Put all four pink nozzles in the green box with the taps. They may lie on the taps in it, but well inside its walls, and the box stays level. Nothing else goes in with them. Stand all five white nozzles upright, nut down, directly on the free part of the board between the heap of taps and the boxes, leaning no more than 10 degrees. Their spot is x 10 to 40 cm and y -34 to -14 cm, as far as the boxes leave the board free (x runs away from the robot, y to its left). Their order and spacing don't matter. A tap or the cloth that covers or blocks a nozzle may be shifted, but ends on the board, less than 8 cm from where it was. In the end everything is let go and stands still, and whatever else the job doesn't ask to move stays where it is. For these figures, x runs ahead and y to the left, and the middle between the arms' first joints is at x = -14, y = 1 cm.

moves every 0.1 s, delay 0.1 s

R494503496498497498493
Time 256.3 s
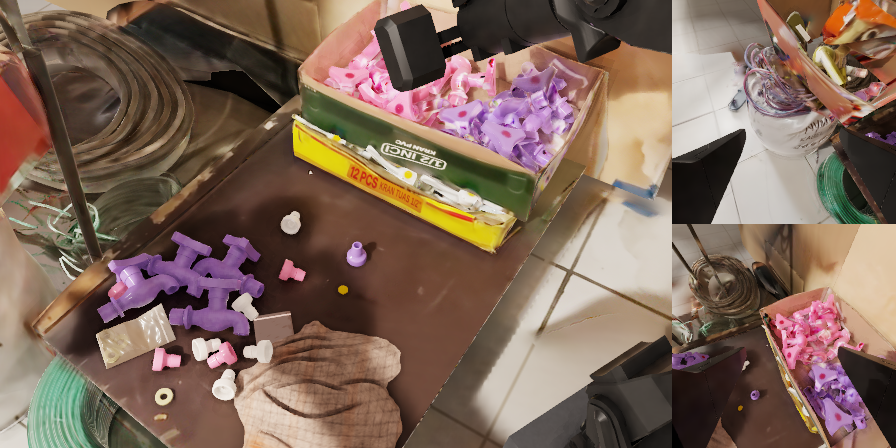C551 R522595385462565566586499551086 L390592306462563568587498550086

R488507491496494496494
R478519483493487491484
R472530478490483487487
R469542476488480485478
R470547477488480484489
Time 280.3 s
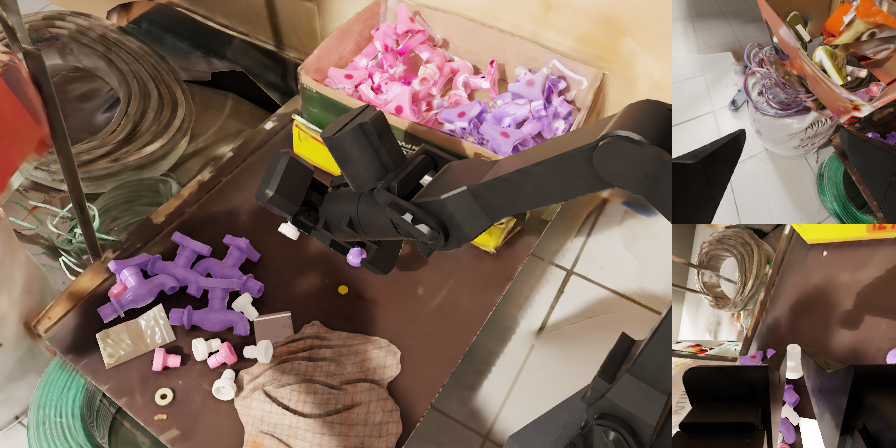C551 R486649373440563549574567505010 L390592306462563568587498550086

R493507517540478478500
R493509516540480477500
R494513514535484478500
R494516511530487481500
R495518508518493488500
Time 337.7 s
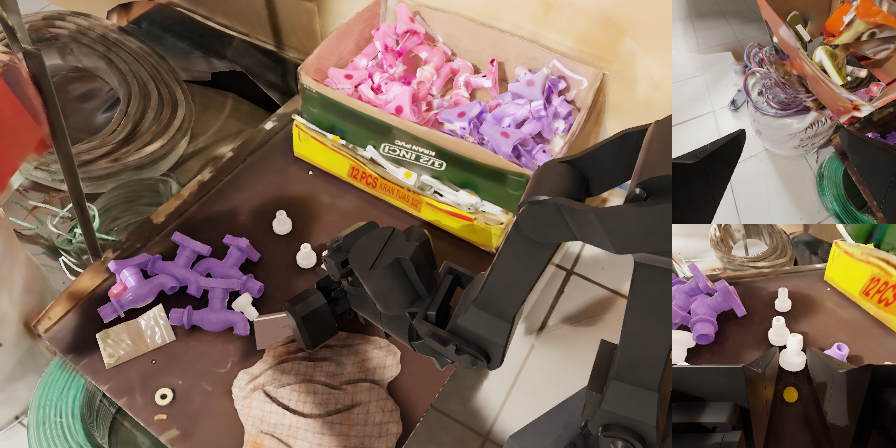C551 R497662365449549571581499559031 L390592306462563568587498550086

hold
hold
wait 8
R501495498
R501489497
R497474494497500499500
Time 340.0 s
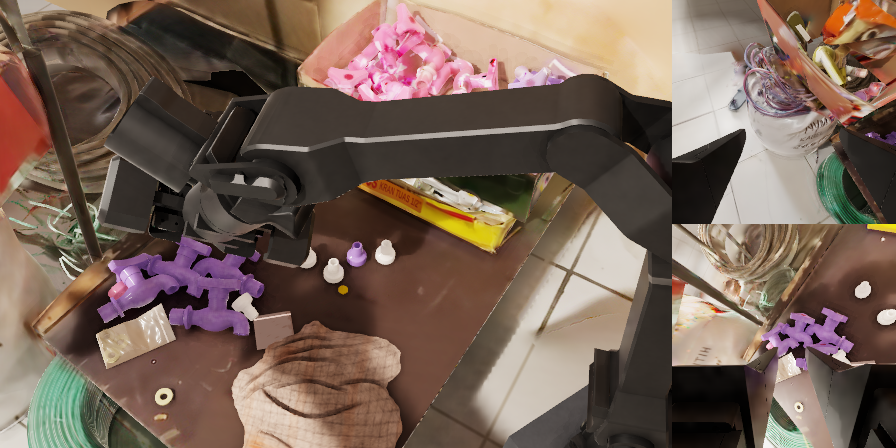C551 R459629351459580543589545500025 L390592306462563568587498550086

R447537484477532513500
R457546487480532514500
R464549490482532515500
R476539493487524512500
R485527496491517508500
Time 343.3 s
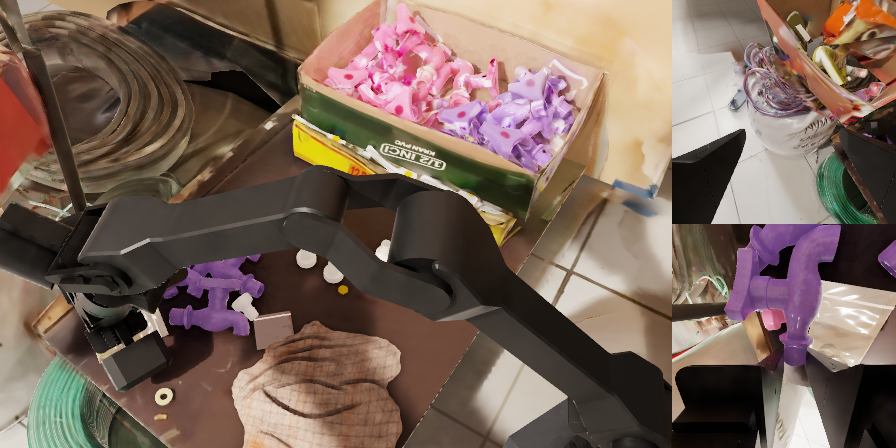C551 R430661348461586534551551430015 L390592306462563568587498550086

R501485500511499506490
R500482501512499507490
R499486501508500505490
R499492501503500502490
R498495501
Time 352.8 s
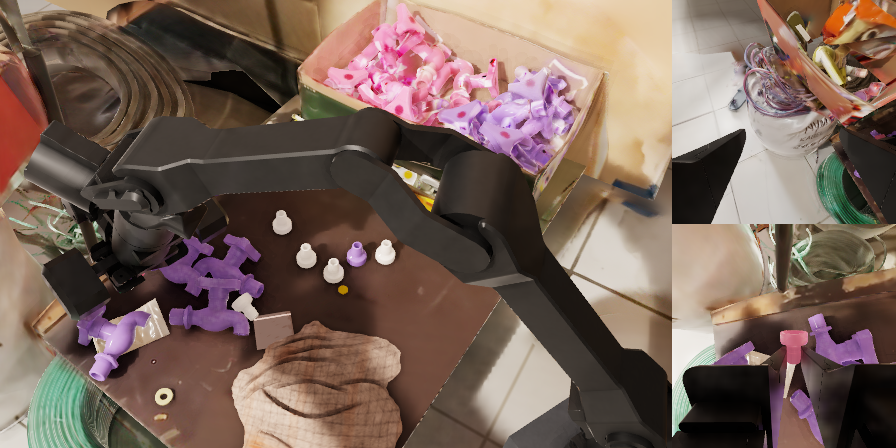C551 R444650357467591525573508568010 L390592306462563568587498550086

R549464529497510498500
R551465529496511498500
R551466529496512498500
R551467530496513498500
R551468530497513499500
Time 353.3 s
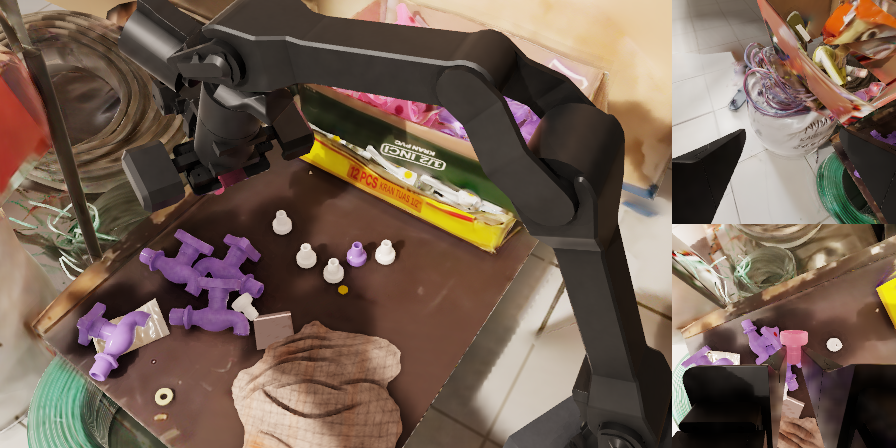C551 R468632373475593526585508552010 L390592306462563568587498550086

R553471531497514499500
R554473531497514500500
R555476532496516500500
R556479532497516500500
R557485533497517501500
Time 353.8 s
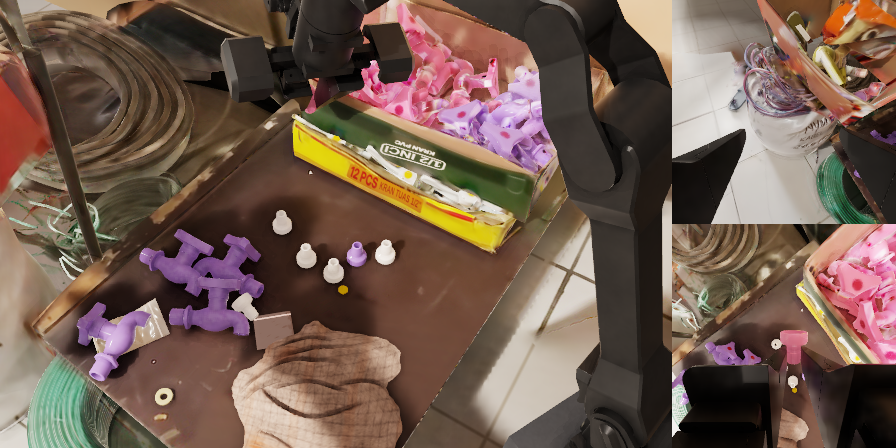C551 R494618389483595526596510528010 L390592306462563568587498550086

R557490534497517501500
R556500533496517500500
R555510532494517500500
R545524526493514499500
R536533521492510499500
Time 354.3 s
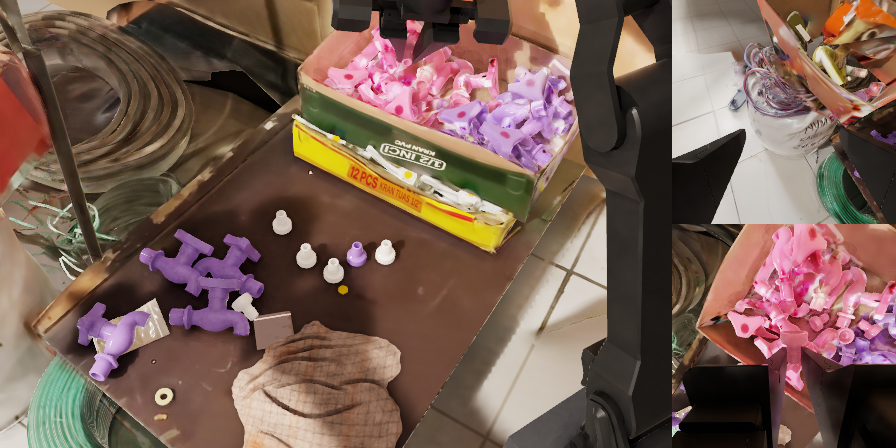C551 R522617406490597523599511498010 L390592306462563568587498550086

R519536511493505498500
R509534504494503498500
R501523500497501499500
R501514500
R500506500
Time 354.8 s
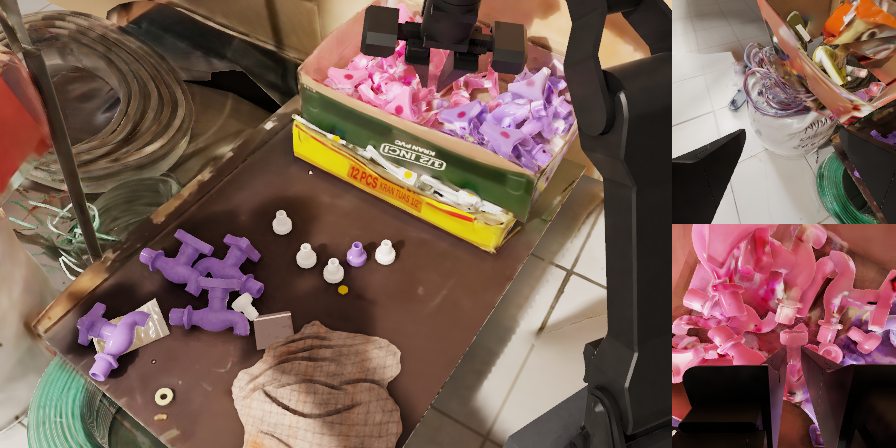C551 R529632410494599515599508489010 L390592306462563568587498550086

hold
R500500500500500500524
R500500500500500500524
R500500500500500500515
hold
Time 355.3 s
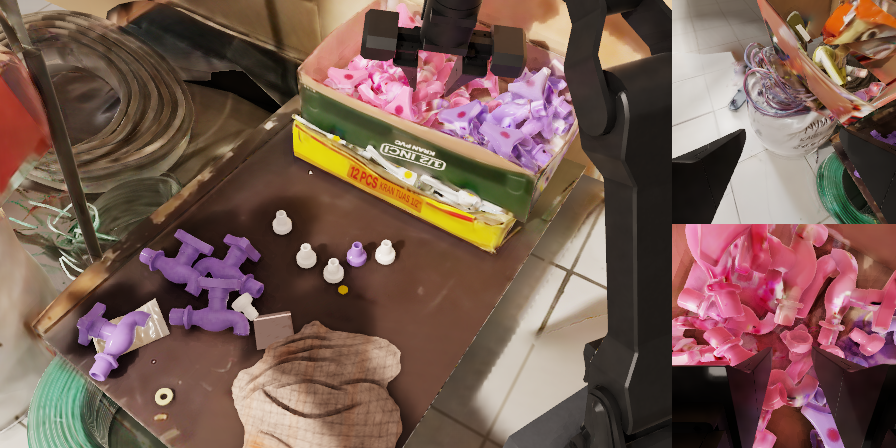C551 R529633411494599515599508489036 L390592306462563568587498550086

hold
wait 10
R500491499
R500483498
R491468491503506503500
R482459484505512505500
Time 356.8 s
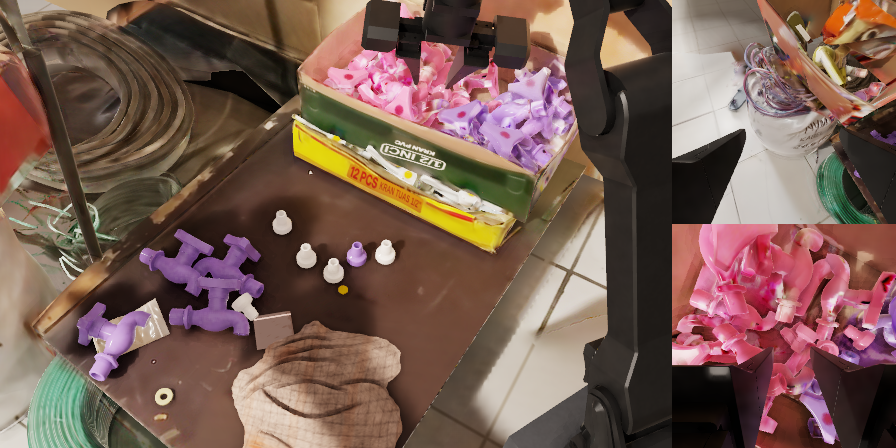C551 R528626409493598516599509487034 L390592306462563568587498550086

R465464471505519508500
R454474462503523510500
R447493456499524509500
R445503455496524509500
R446515455494524507500
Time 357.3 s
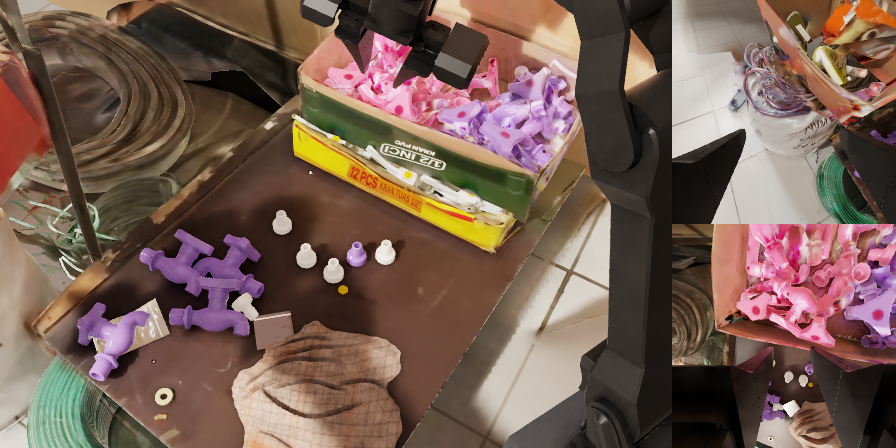C551 R509615393489597523587520455034 L390592306462563568587498550086

R447521456494525506500
R449526457495526505500
R449530457495526505500
R450533458495527505495
R451535459496527505495
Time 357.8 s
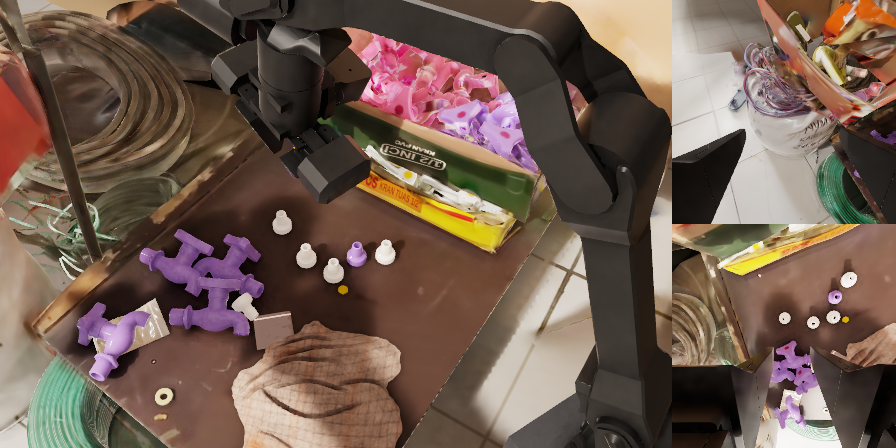C551 R483627371492597521557522421032 L390592306462563568587498550086

R452538461497528506500
R453539461498529507500
R454539463498529507500
R457538465499529507500
R468528474499522506500
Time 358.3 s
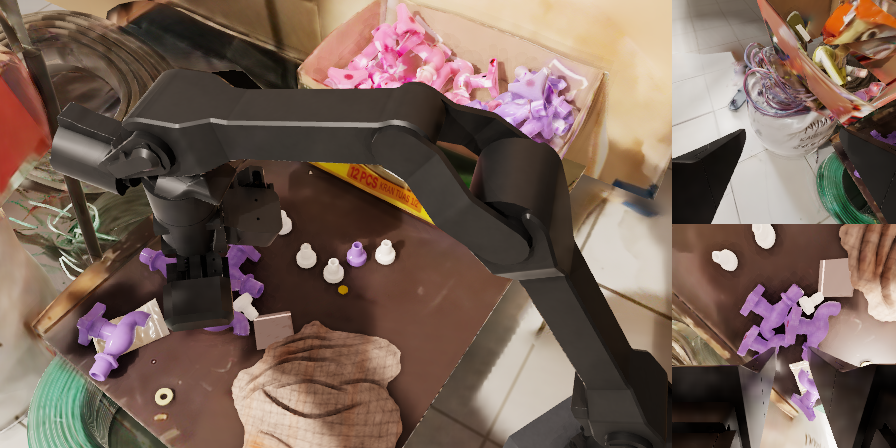C551 R461646351493597522510523403029 L390592306462563568587498550086

R478518483500515505500
R490508494500506502500
R497503498
hold
hold
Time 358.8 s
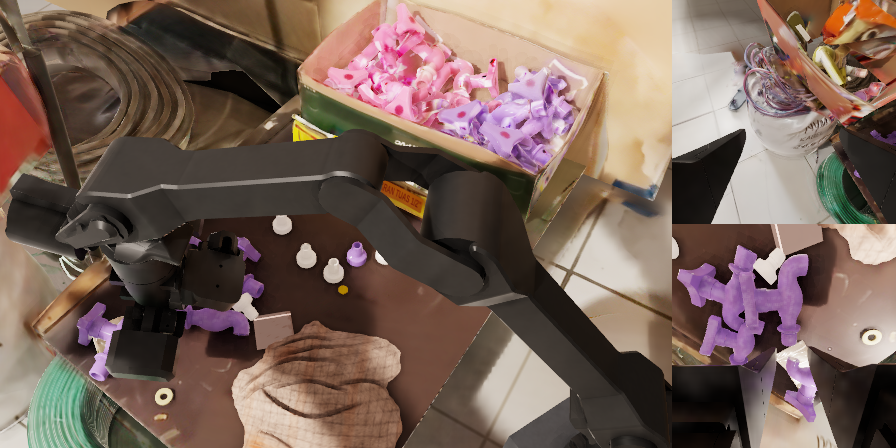C551 R453653345493597524492523403029 L390592306462563568587498550086

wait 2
R499506502
R498513504501500500500
R498521506
R497526507501499499500
R498520505
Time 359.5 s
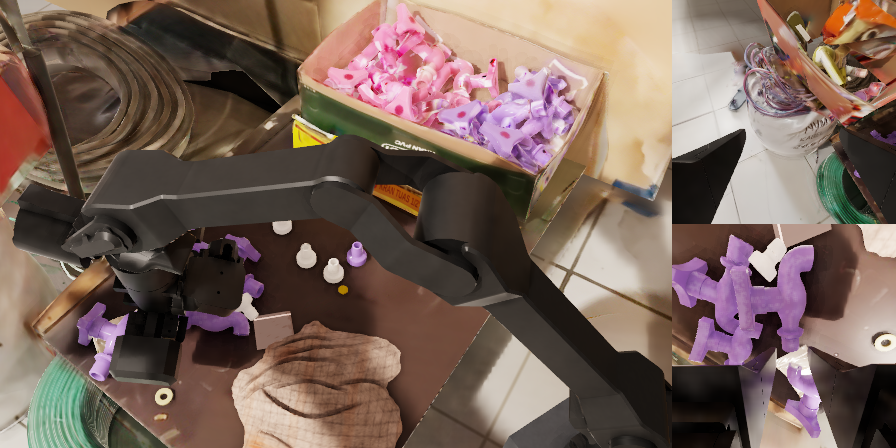C551 R453659346493597524492524403029 L390592306462563568587498550086

R500512503
R500505502
hold
R500501500500500500492
R500500500500500500492
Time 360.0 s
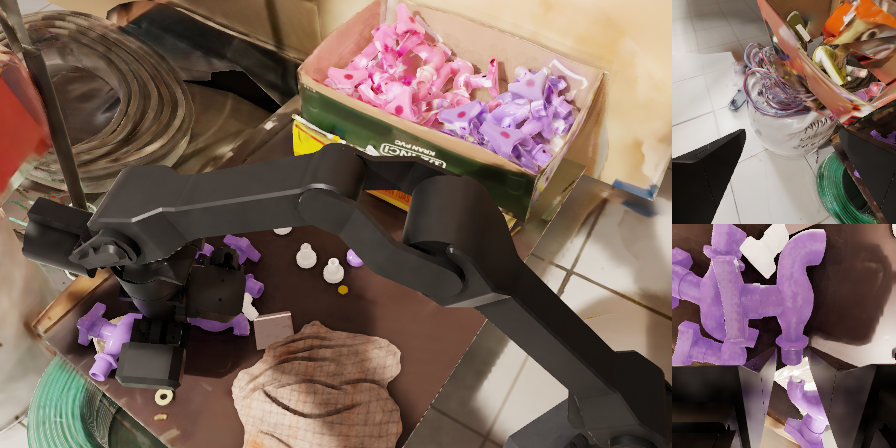C551 R453663347493597525493524403026 L390592306462563568587498550086

R500500500500500500486
R500500500500500500487
R500500500500500500489
R500500500500500500490
R500500500500500500494
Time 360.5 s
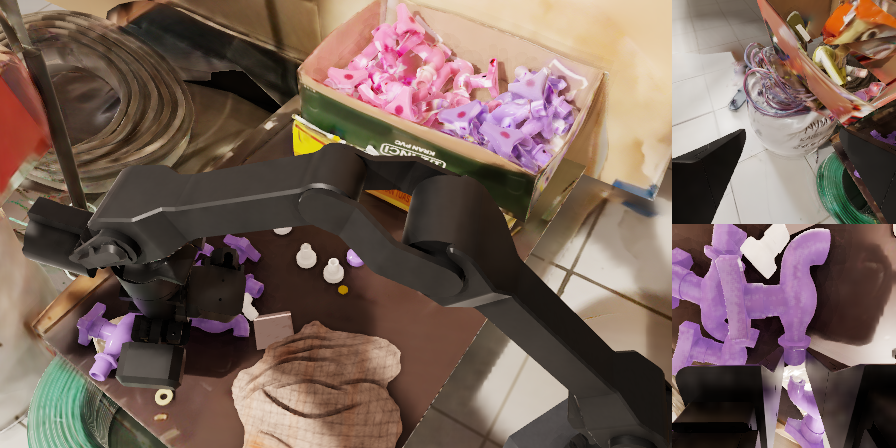C551 R453663347493597525493524403015 L390592306462563568587498550086

R500500500500500500494
R500500500500500500494
hold
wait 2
R500494500
R500489500
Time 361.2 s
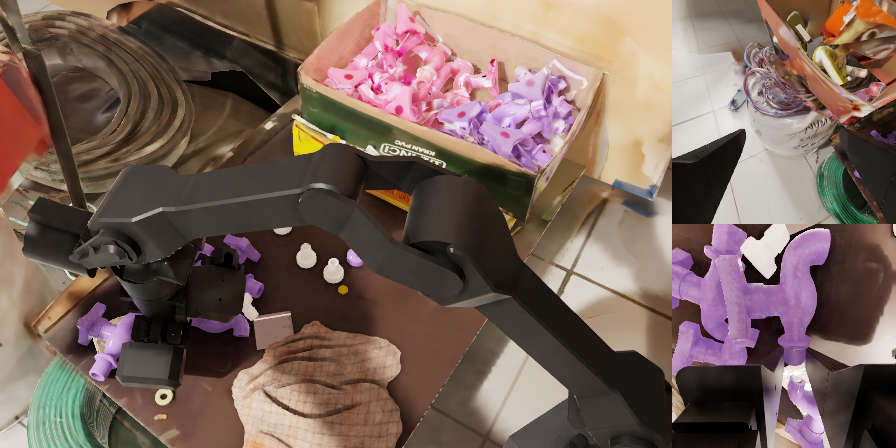C551 R452663347493597525493524403015 L390592306462563568587498550086

R500486500
R500486500
R500492500
R499497500
hold
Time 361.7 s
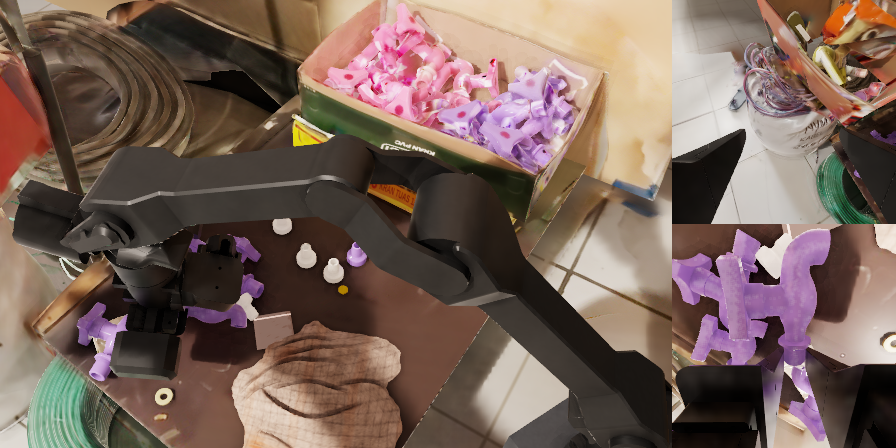C551 R452658348493597525493524403015 L390592306462563568587498550086

hold
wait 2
R498502497498500499490
R496504493496500498490
R495509492496500498490
R496515493496500498490
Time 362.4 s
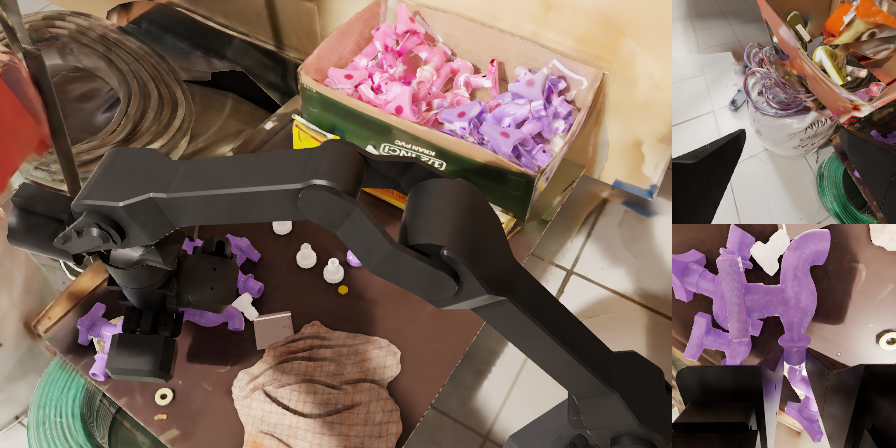C551 R451659346495597522494522403015 L390592306462563568587498550086

R497512496
R499508499
R499503500
hold
R500500500500500500518
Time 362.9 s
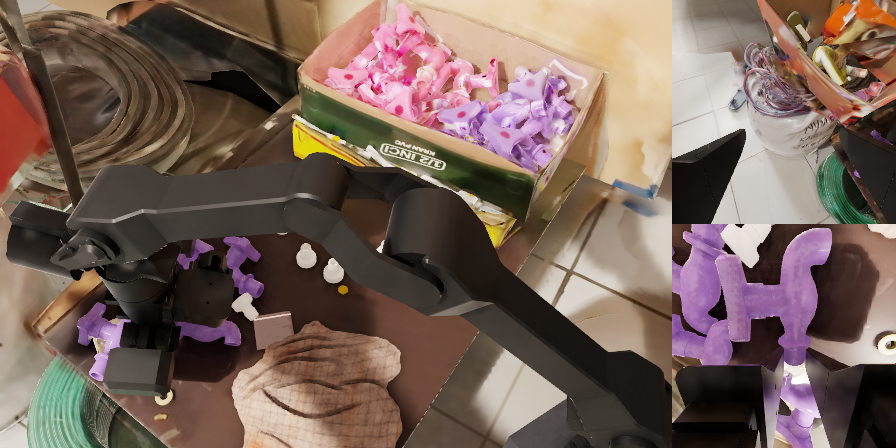C551 R451664344496598519494519402015 L390592306462563568587498550086

R500499500500500500518
R500500500500500500515
hold
hold
hold
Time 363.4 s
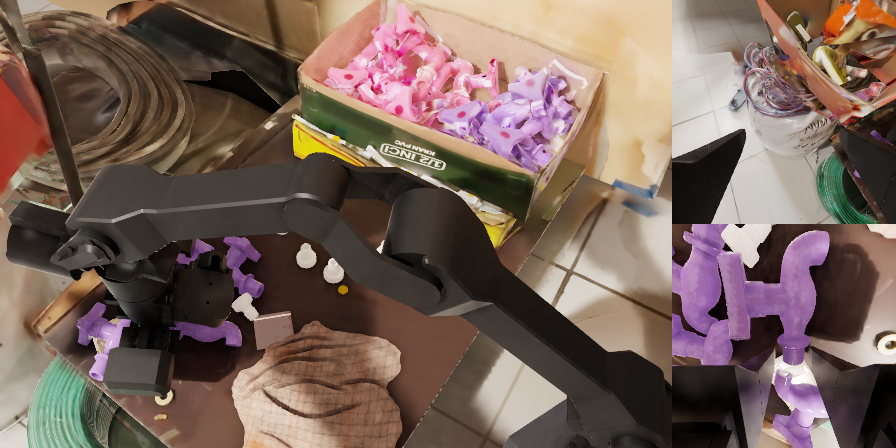C551 R451664344496598519494519402031 L390592306462563568587498550086

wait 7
R501494499500498500500
R501489498
R501483495502486498500
R502482492503475497500
R503487491505460495500
R503492491506451493500
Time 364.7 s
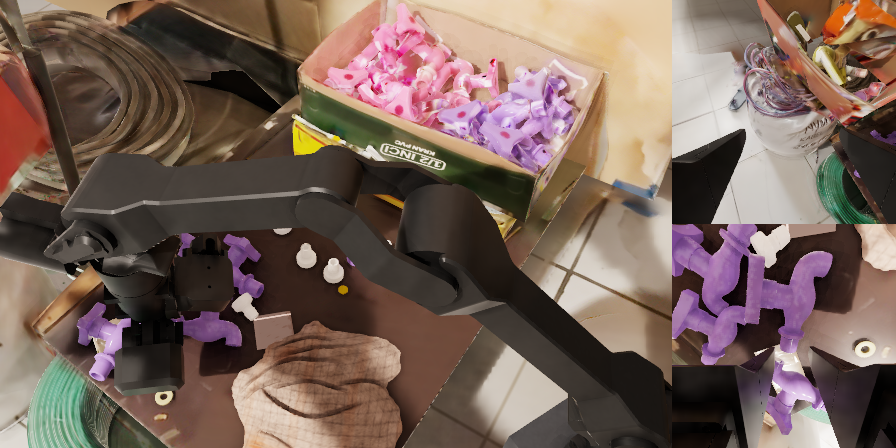C551 R451657342494598520519521404031 L390592306462563568587498550086

R504496491507447492500
R506496492508447492500
R508497493509447492500
R509497495510447492500
R510497496511448492500
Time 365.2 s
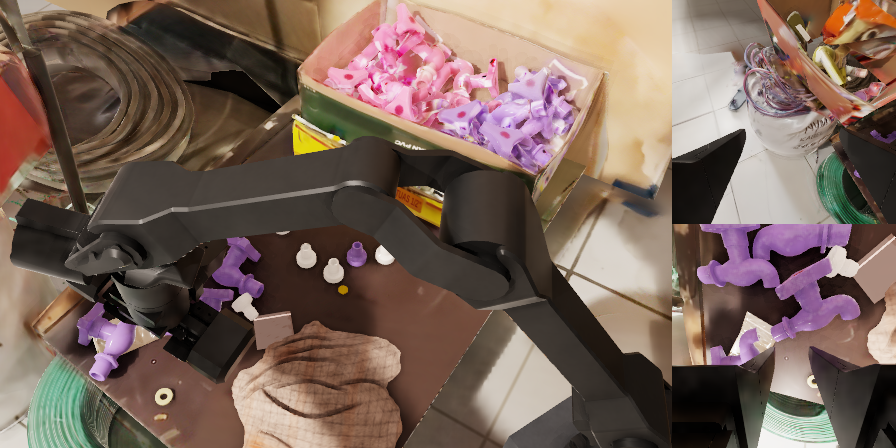C551 R454655338487597521589520460031 L390592306462563568587498550086

R510497497512448492500
R511498499512448491495
R511499500513449491495
R511499501514450490500
R511498501514451490500
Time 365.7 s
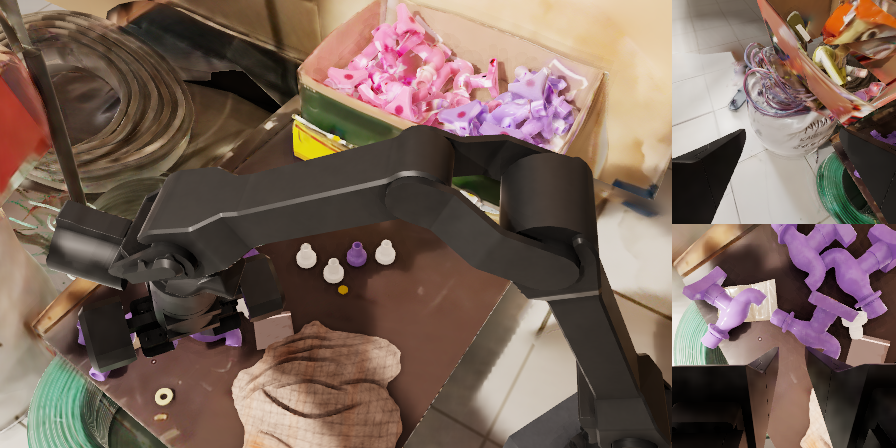C551 R460654337479595523583504556026 L390592306462563568587498550086

R512499501515450490500
R512500502515450490500
R511500503516451490500
R511499503517452489500
R511500503517452489500
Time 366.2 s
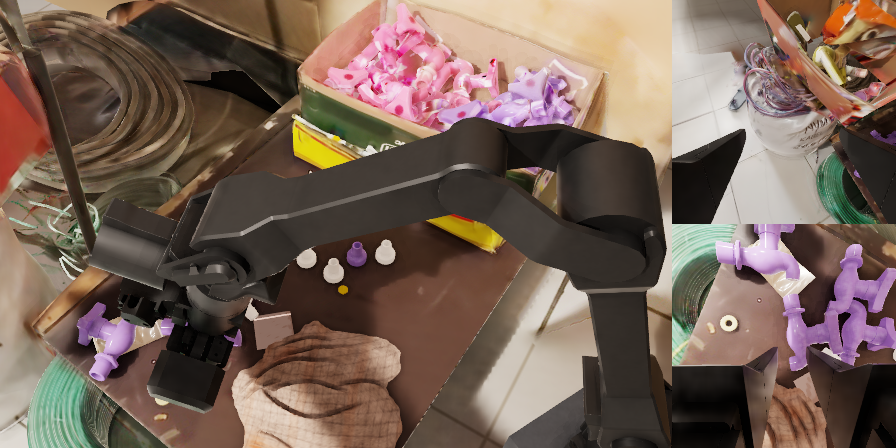C551 R465654338474593525518479596026 L390592306462563568587498550086

R510500504518452489500
R511501504519452488500
R510500504519453488500
R510500506520454488500
R510501506520454487500
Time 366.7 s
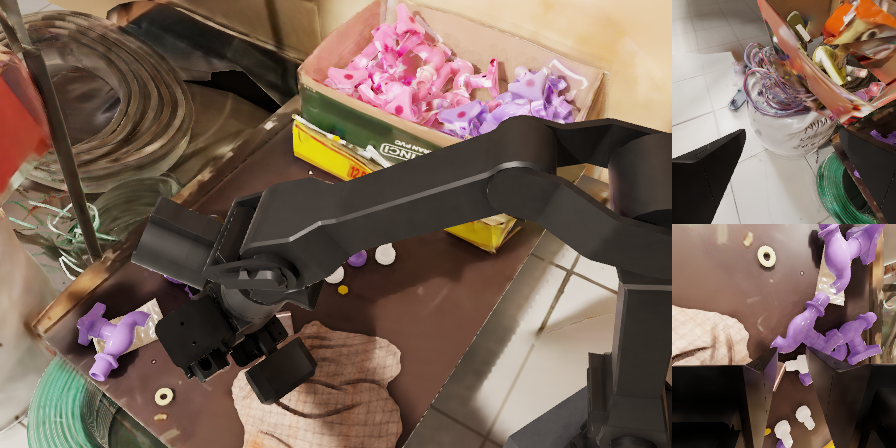C551 R470654340469591528438459567026 L390592306462563568587498550086

R510501506521455487500
R510501506521455487500
R510501506522455486500
R509500506523456485500
R509501507522459486500
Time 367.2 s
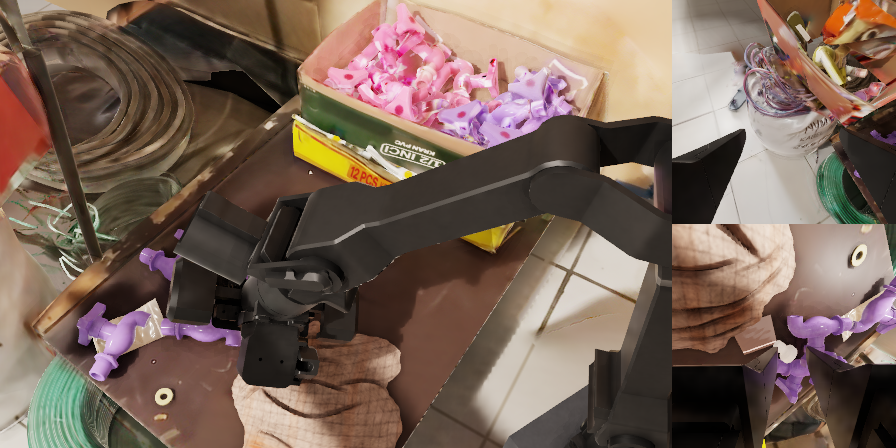C551 R475654343465588531406468486026 L390592306462563568587498550086

R509502507521460486500
R506501505516470490500
R504500503511481493500
R502500501505492497500
R501500501502497499500
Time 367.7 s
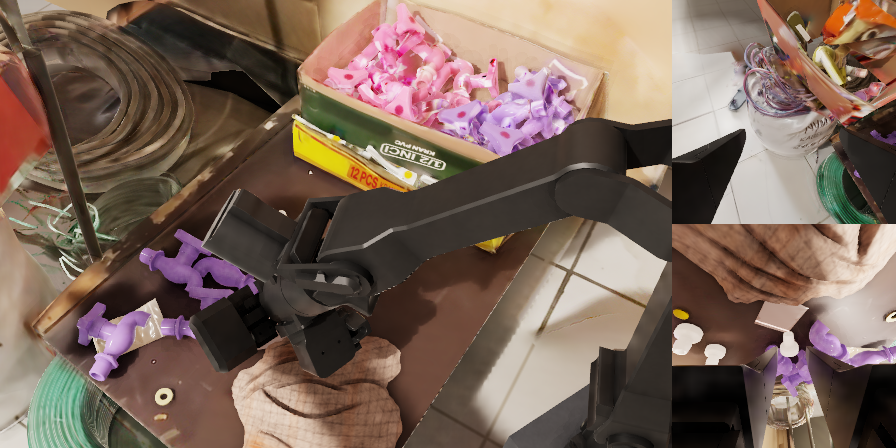C551 R478655345462586535426494433026 L390592306462563568587498550086

hold
hold
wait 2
R496505503503501495495
R492510505507502491495
R490516509508502490494
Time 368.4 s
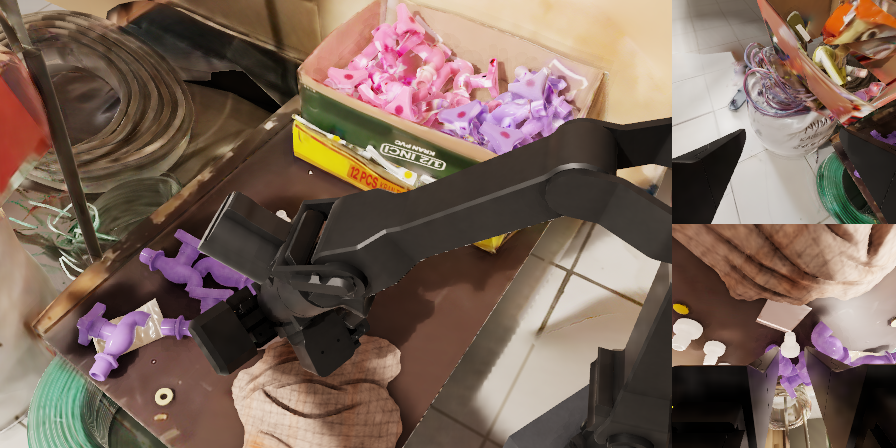C551 R477656346465586537425498434021 L390592306462563568587498550086

R490521512508502492500
R493516510505501495500
R495509505
R498503502
hold
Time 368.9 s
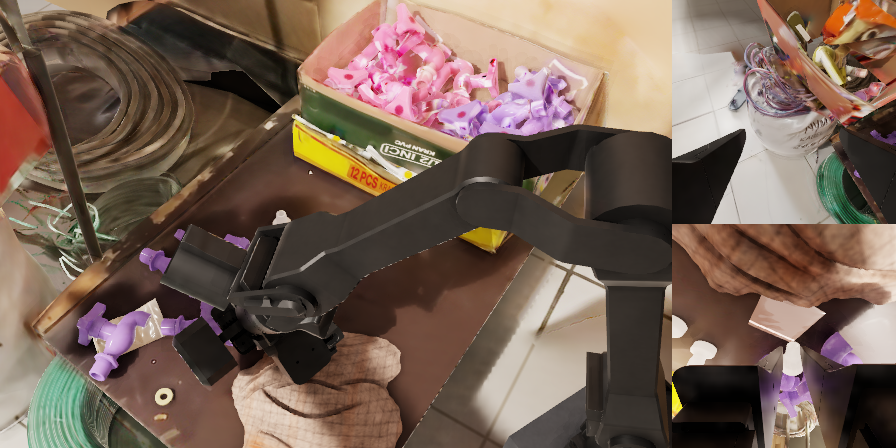C551 R474663350474585546424511436017 L390592306462563568587498550086

R500500500500500500495
R499500500500500500495
R500500500500500500492
R500500500500500500494
R500500500500500500494
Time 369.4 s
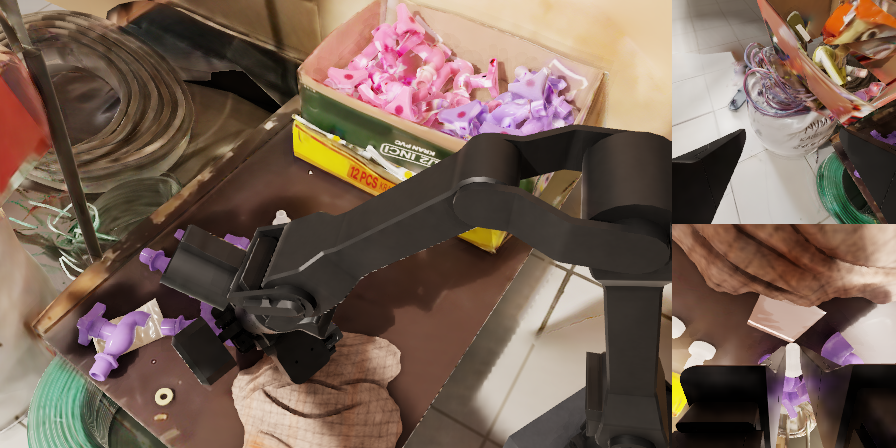C551 R474663350474585546424511436011 L390592306462563568587498550086

R500500500500500500495
R500500500500500500495
R500500500500500500495
R500500500500500500505
hold
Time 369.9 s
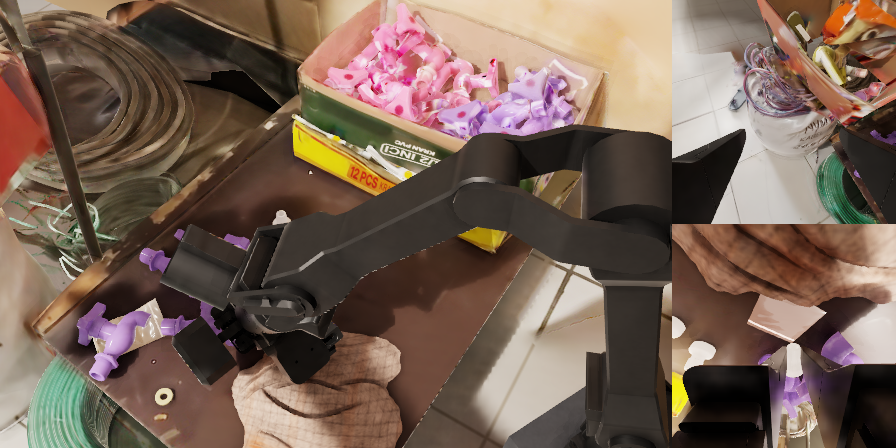C551 R474663350474585546424511436010 L390592306462563568587498550086

hold
hold
R503494496
R505488491
R506485489
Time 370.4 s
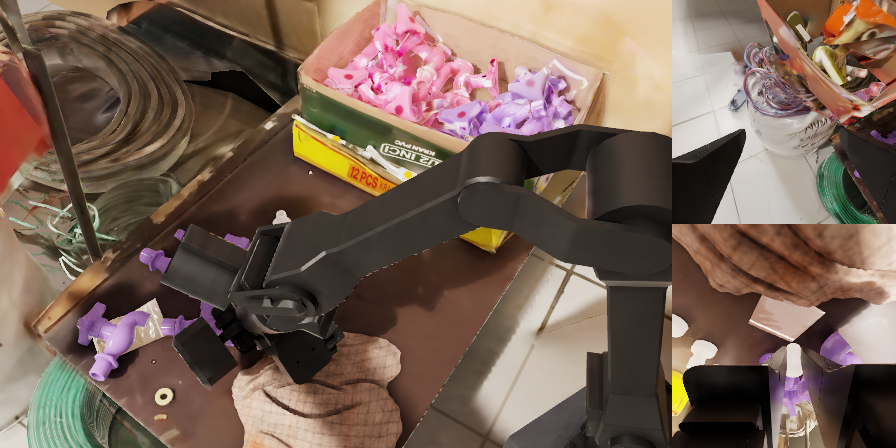C551 R475661348474585545425511435010 L390592306462563568587498550086

R507484489
R504490494
R502497498
hold
hold
